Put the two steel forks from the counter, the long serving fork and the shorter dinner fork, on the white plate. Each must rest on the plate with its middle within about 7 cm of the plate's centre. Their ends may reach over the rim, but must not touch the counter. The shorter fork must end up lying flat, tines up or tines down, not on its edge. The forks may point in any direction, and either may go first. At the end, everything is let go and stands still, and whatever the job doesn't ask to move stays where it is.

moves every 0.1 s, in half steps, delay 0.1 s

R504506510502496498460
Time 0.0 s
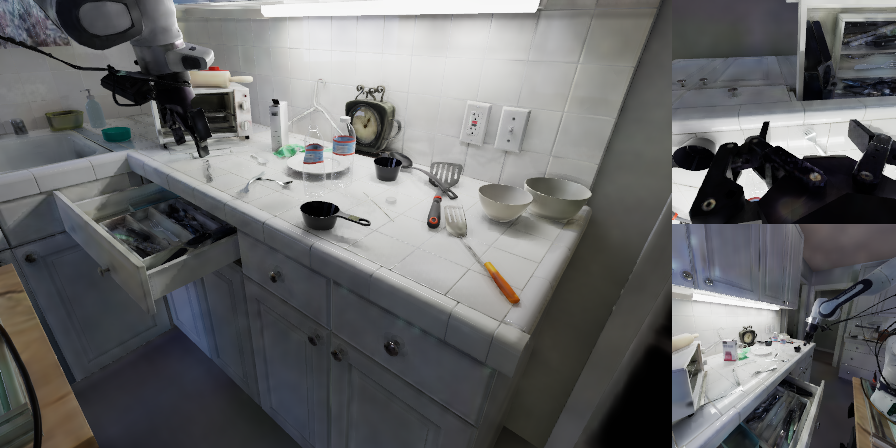C528 R424563440505598520424491565090e342452352

R507510517503494495460
R515524542507484491460
R523538563510476488462
R520536558509478490472
R523542563511476490481
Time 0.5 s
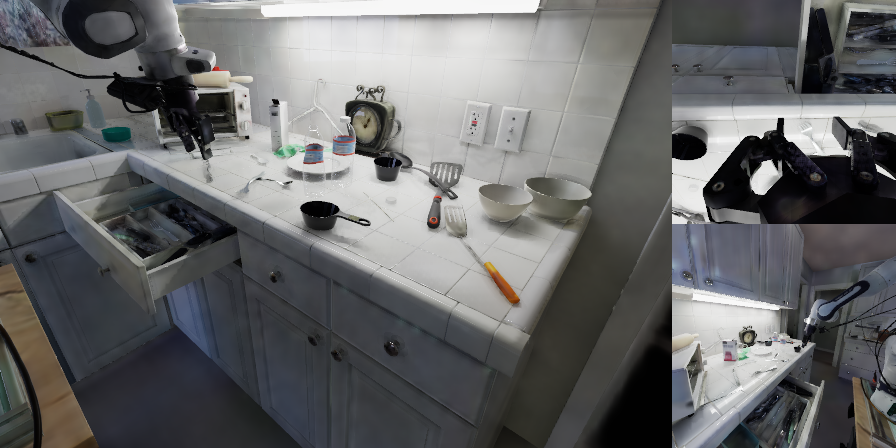C528 R426566446509597525419492558050e345452356

R530542570512474488490
R535540577514472488500
R538544581516472487500
R541546587516470485500
R542546584516470485500
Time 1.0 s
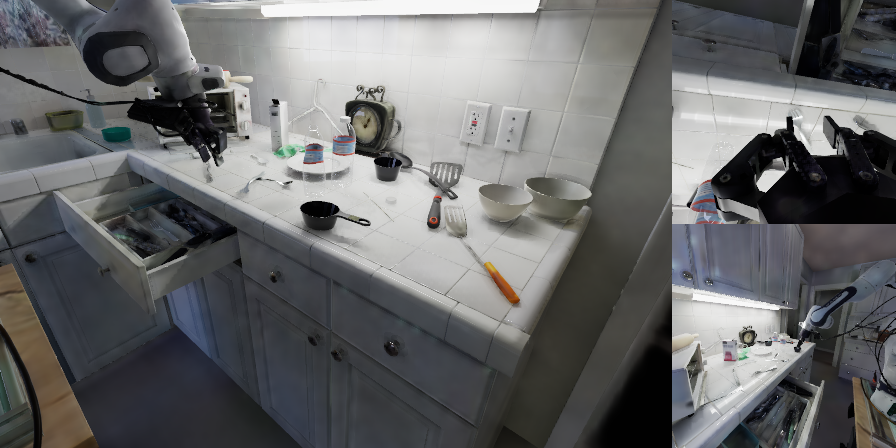C528 R429574459511593535410494544040e352454366

R543548586516470485500
R543548588516470487500
R541544587516472487500
R535534567513478490500
R534528557511482492500
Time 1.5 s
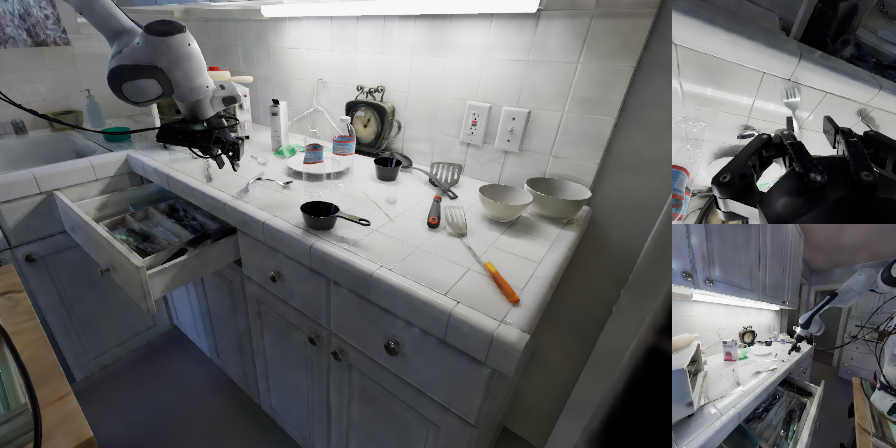C528 R434582473510588546404497528040e360459379

R532522547511484492500
R530518546511486492500
R527516540509488492500
R524516535509488494500
R521512531507490495500
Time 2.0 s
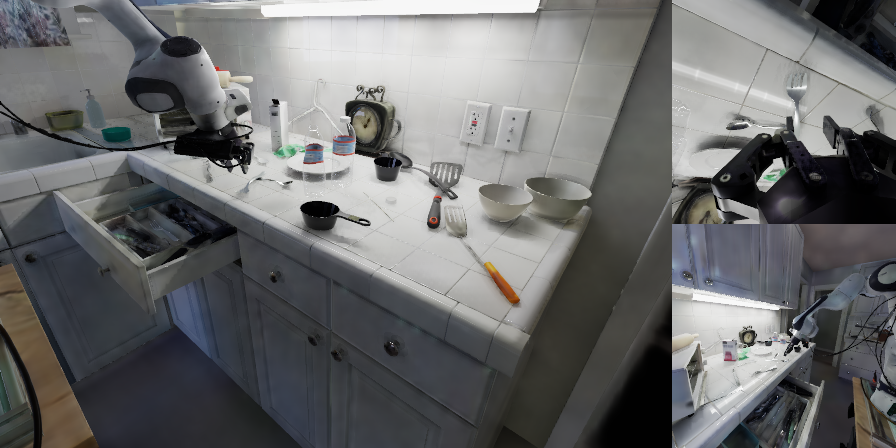C528 R437586479509586551402498520040e365462384

R518508523506494497500
R516506522506494497500
R514506522506494497500
R514508522508492497500
R515508520508494497500
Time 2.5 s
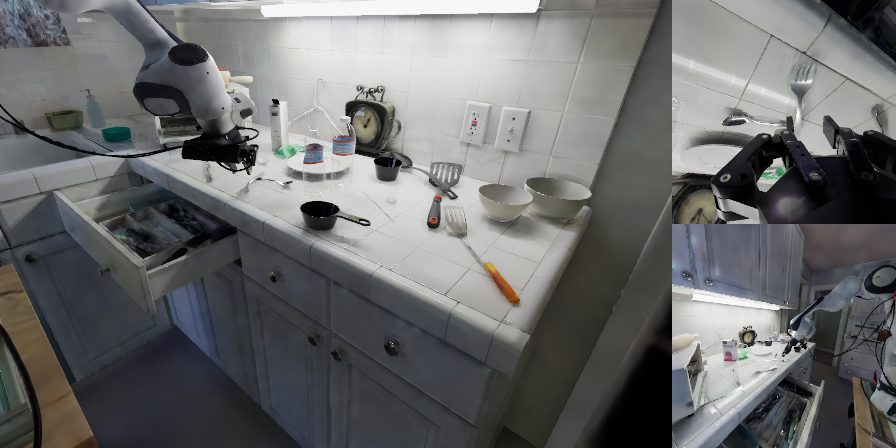C528 R438588483508584553401499516040e367465387

R515506516506496497500
R512502512
R510500509
R507498507
R509498507
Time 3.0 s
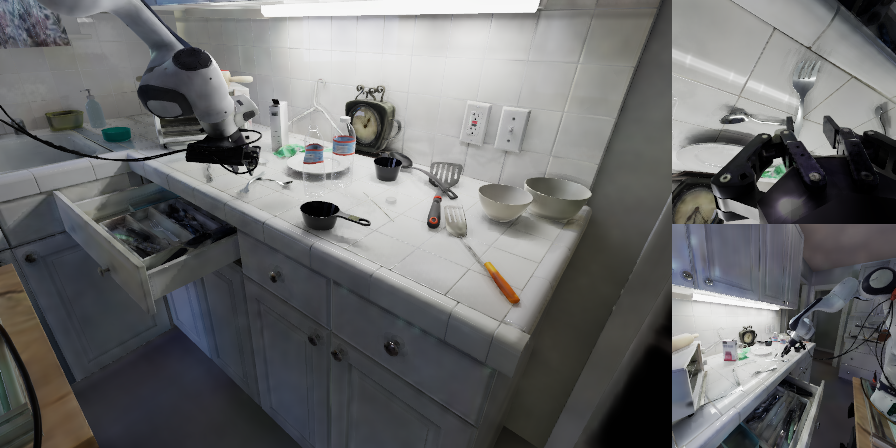C528 R438588484507584554401499515040e369466387

R509498505
R509500505
R507502503
hold
hold
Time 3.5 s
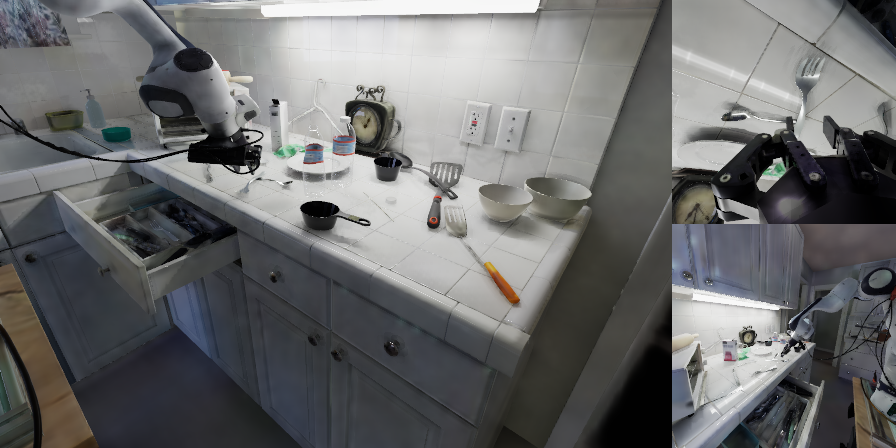C528 R440588484508583555401500514040e369466388

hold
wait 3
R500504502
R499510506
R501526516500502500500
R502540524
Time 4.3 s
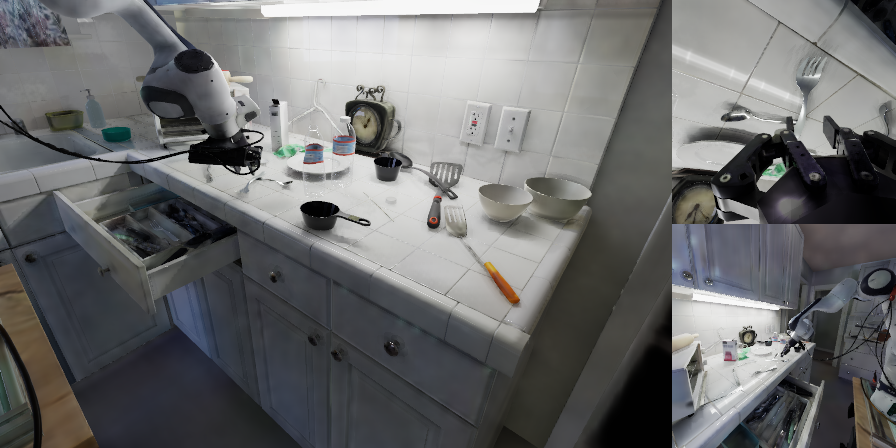C528 R440589485508583555401500515040e370467389

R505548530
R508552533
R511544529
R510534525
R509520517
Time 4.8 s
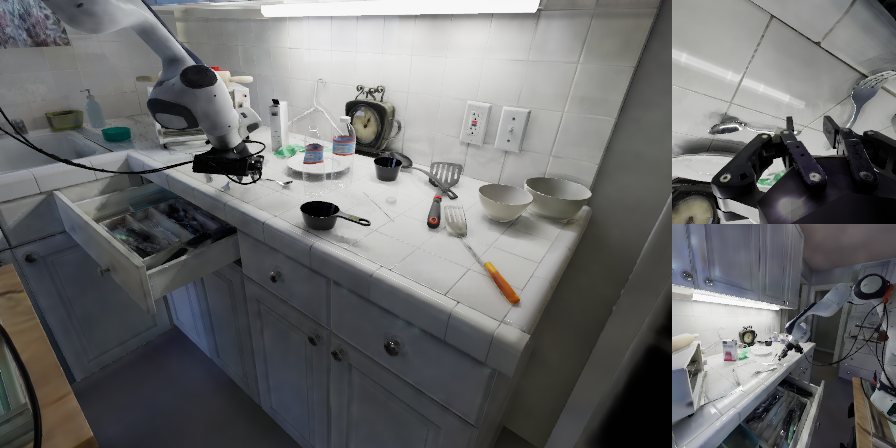C528 R440598490508583555401500515040e374472393

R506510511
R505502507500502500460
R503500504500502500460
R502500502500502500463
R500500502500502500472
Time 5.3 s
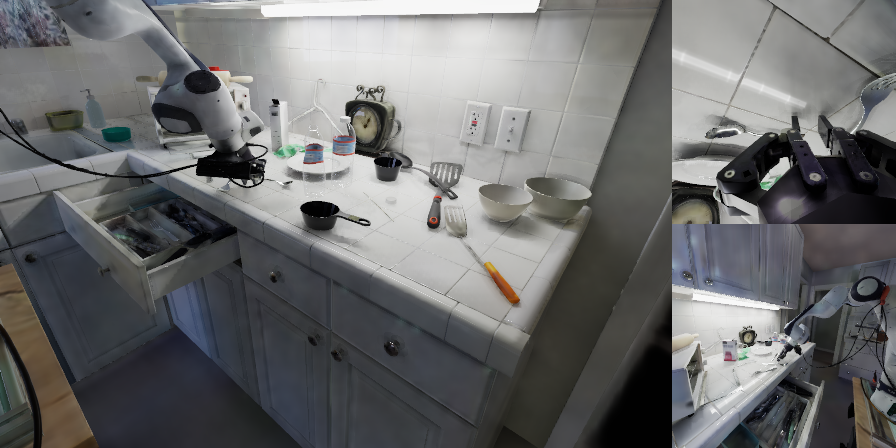C528 R441599491509583555401500516019e375473395

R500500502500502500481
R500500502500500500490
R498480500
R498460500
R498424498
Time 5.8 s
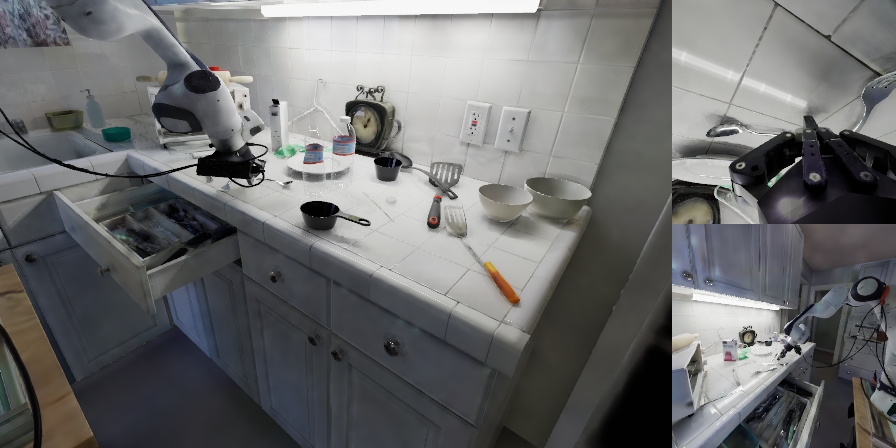C528 R442597492510583556401501516000e374472394

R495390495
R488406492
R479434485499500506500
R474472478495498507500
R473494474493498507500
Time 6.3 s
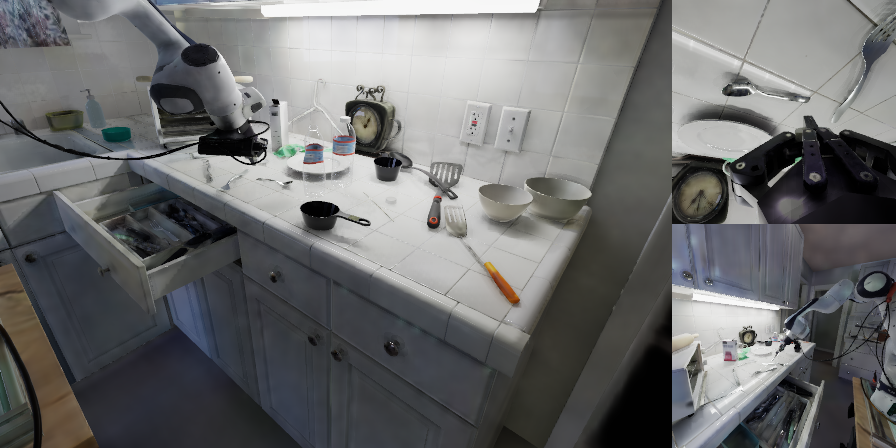C528 R444584494512581557402502517000e371469392

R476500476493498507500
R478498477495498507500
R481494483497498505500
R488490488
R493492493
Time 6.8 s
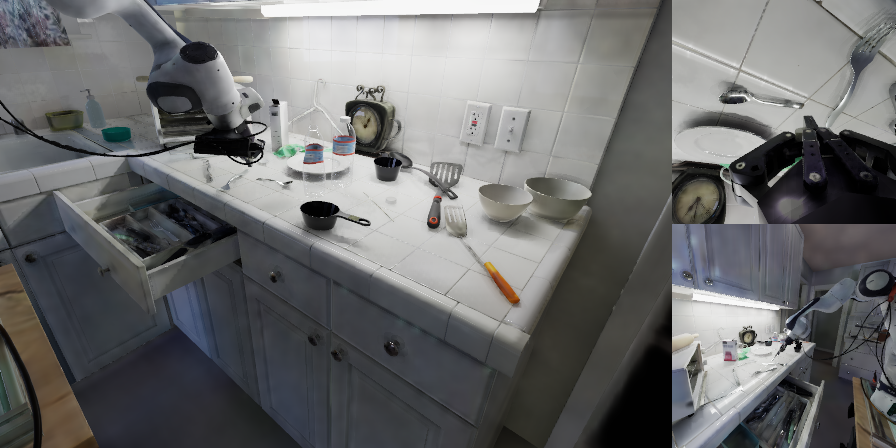C528 R441585492509583555401500516000e369467390

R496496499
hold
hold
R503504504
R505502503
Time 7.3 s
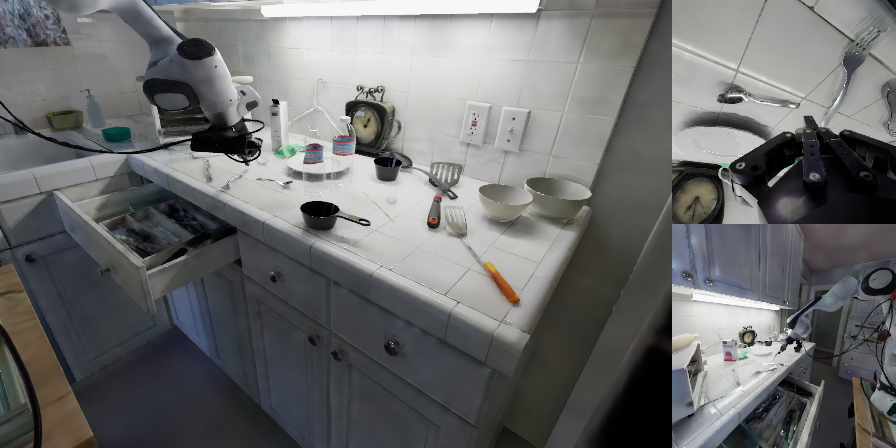C528 R440584491509583555401500516000e368466389

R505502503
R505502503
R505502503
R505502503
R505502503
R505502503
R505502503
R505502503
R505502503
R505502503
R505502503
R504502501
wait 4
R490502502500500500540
